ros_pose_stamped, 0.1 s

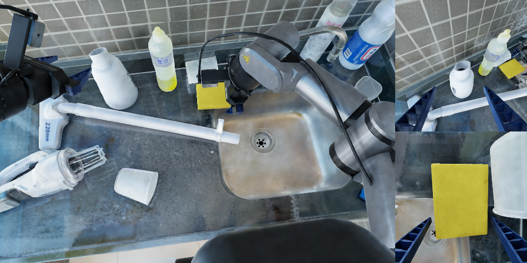R 531 -107 202, 15 21 -97, 99 -7 14, 100. L 516 257 447, 70 -38 -61, -48 -88 0, 79. Camera 152 32 945, 34 -4 -94, -13 -99 0
right_pose: {position: {x: 0.5314, y: -0.1066, z: 0.2021}, orientation: {x: -0.719, y: -0.683, z: -0.127, w: 0.023}}
right_gripper: {position: 0.1002}
left_pose: {position: {x: 0.5160, y: 0.2571, z: 0.4474}, orientation: {x: 0.869, y: -0.219, z: 0.430, w: 0.110}}
left_gripper: {position: 0.0794}

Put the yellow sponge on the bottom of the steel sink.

right_pose: {position: {x: 0.5325, y: -0.1078, z: 0.1957}, orientation: {x: -0.719, y: -0.684, z: -0.125, w: 0.019}}
right_gripper: {position: 0.1009}
left_pose: {position: {x: 0.4810, y: 0.2845, z: 0.4634}, orientation: {x: 0.865, y: -0.200, z: 0.448, w: 0.102}}
left_gripper: {position: 0.0799}
